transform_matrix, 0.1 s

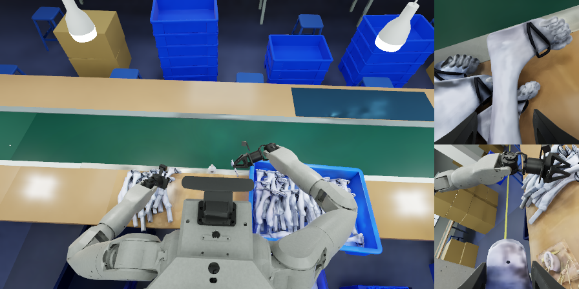R 522 -81 303, -34 91 -22, 59 2 -81, 38. L 535 336 64, 58 -21 -79, -34 -94 0, 48. Camera -98 -6 1460, 54 2 -84, 4 -100 0
right matrix: 0.734 0.587 -0.342 0.522 0.407 0.023 0.913 -0.081 0.544 -0.809 -0.222 0.303; gripper: 0.038
left matrix: 0.741 -0.341 0.578 0.535 -0.268 -0.940 -0.210 0.336 0.616 0.001 -0.788 0.064; gripper: 0.048

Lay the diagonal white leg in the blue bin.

right gripper: 0.000
left matrix: 0.740 -0.340 0.580 0.536 -0.267 -0.940 -0.210 0.335 0.617 0.001 -0.787 0.052
